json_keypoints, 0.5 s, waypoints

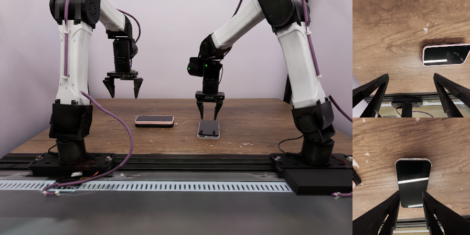R 278 -75 53, -1 2 -100, -16 -99 -2, 41. L 334 249 122, -1 1 -100, -8 -100 -1, 87. Camera -477 36 303, 95 1 -32, 1 -100 0
{"right": {"points": [279.2, -77.2, 172.8, 282.8, -44.9, 53.4, 273.2, -104.8, 52.3]}, "left": {"points": [335.8, 248.1, 242.2, 329.9, 195.5, 121.9, 338.7, 302.4, 122.5]}}

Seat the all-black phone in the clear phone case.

{"right": {"points": [264.3, -79.2, 174.2, 267.2, -51.4, 54.6, 259.0, -102.4, 53.7]}, "left": {"points": [335.7, 248.1, 242.2, 329.8, 194.9, 121.9, 338.6, 303.0, 122.5]}}
